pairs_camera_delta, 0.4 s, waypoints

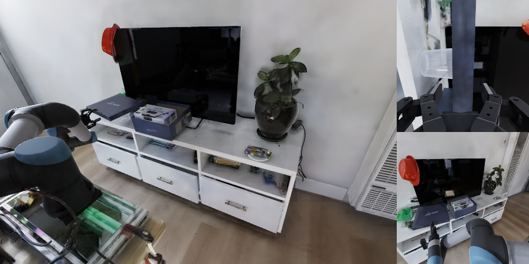R -691 -118 1361, 61 -44 66, -6 -85 -52, 59. Camera 698, -6 -85 -52

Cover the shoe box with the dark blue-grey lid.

position x=+3 y=-1 z=+2 rotation rx=+0.1 ry=+0.0 rz=-0.1
